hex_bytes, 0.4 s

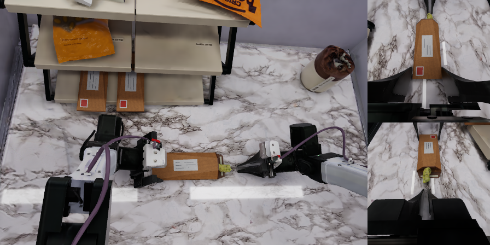R 297 840 190, -94 35 -3, -4 -1 100, 9. L 58 840 188, 91 41 3, 3 0 -100, 80. Camera 858, 14 92 35, 99 -15 0

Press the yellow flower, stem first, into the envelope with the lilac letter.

80A7D18477FC82E7F5EB38058097FB7FE8107FC5B6
